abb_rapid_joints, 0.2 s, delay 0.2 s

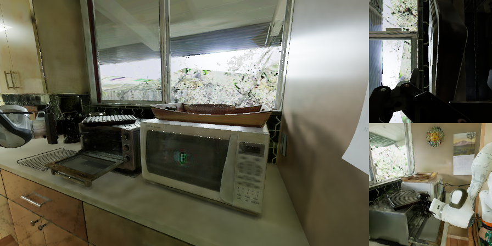R joints 17 -9 37 -142 -100 108 48, 488 282 259, 95 -30 -2, -2 2 -100, 89. Camera 31 -590 422, 86 47 -18, 48 -88 0
MoveAbsJ [17.1,-9.3,36.8,-142.1,-100.2,107.7,48.4], vmax, fine, tool0;
g_MoveTo 88.8;

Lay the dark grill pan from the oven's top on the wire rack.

MoveAbsJ [17.1,-10.3,36.8,-142.3,-100.7,107.3,47.5], vmax, fine, tool0;
